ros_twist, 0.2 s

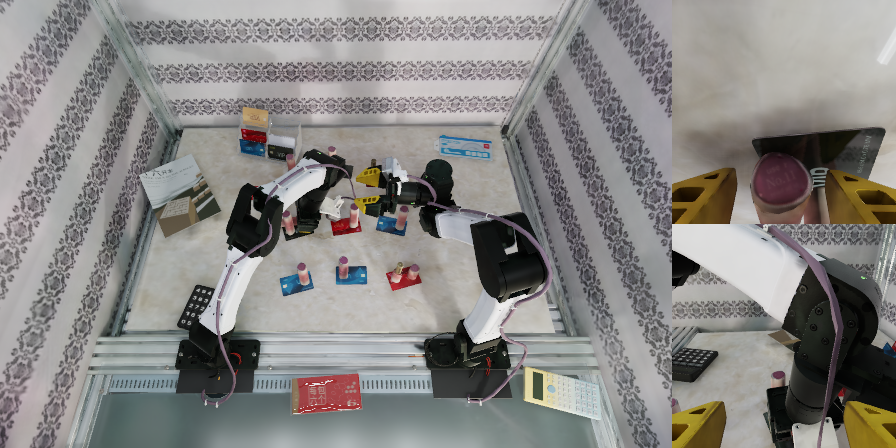R 339 -45 221, 9 100 0, 100 -9 0, 58. L 377 116 17, -4 35 -94, -99 -13 0, 43. Camera -174 0 957, 50 1 -87, 0 -100 -2

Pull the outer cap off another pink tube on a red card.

right_twist: {linear: {x: 0.000, y: 0.000, z: 0.000}, angular: {x: 0.00, y: 0.00, z: 0.00}}
right_gripper: {position: 0.058}
left_twist: {linear: {x: 0.001, y: -0.003, z: 0.000}, angular: {x: 0.00, y: -0.02, z: 0.01}}
left_gripper: {position: 0.000}
